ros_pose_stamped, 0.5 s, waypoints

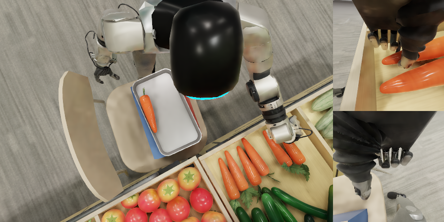R -47 -275 145, 30 55 -78, -1 82 57, 72, tips -17 -65 142, -16 -158 135, 5 -90 98, 16 -93 90, 31 -98 80. L 257 344 251, 27 -23 -93, -28 91 -30, 20, tips -12 91 135, -14 125 132, -3 95 93, 11 100 86, 25 101 78. Camera 230 -67 1159, -11 1 -99, 10 100 0
right_pose: {position: {x: -0.0472, y: -0.2748, z: 0.1455}, orientation: {x: 0.039, y: 0.944, z: 0.295, w: 0.145}}
right_gripper: {position: 0.0720}
right_thumb: {thumb_x: -0.0167, thumb_y: -0.0649, thumb_z: 0.1421}
right_index: {index_x: -0.0163, index_y: -0.1580, index_z: 0.1353}
right_middle: {middle_x: 0.0046, middle_y: -0.0904, middle_z: 0.0985}
right_ring: {ring_x: 0.0163, ring_y: -0.0925, ring_z: 0.0903}
right_little: {little_x: 0.0314, little_y: -0.0980, little_z: 0.0803}
left_pose: {position: {x: 0.2569, y: 0.3443, z: 0.2513}, orientation: {x: -0.159, y: 0.971, z: -0.136, w: 0.118}}
left_gripper: {position: 0.0204}
left_thumb: {thumb_x: -0.0121, thumb_y: 0.0912, thumb_z: 0.1346}
left_index: {index_x: -0.0142, index_y: 0.1246, index_z: 0.1318}
left_middle: {middle_x: -0.0029, middle_y: 0.0953, middle_z: 0.0931}
left_ring: {ring_x: 0.0109, ring_y: 0.0995, ring_z: 0.0863}
left_little: {little_x: 0.0254, little_y: 0.1007, little_z: 0.0778}

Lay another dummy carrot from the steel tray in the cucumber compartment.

right_pose: {position: {x: -0.0474, y: -0.2750, z: 0.1456}, orientation: {x: 0.039, y: 0.944, z: 0.295, w: 0.145}}
left_pose: {position: {x: 0.2633, y: 0.3277, z: 0.2473}, orientation: {x: -0.160, y: 0.971, z: -0.136, w: 0.116}}
left_gripper: {position: 0.0044}
left_thumb: {thumb_x: -0.0123, thumb_y: 0.0909, thumb_z: 0.1348}
left_middle: {middle_x: -0.0030, middle_y: 0.0953, middle_z: 0.0929}
